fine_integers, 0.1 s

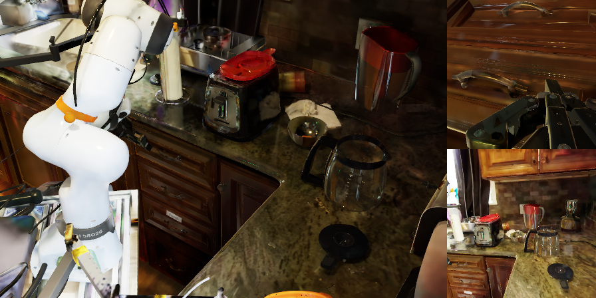R 128 528 -118, 61 13 -78, -55 78 -30, 0. Camera 202 -937 902, 10 81 -58, 99 -13 0
12833,52811,-11808,-8546,23207,-1292,36

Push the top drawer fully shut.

13356,53277,-12092,-8633,23124,-1436,23
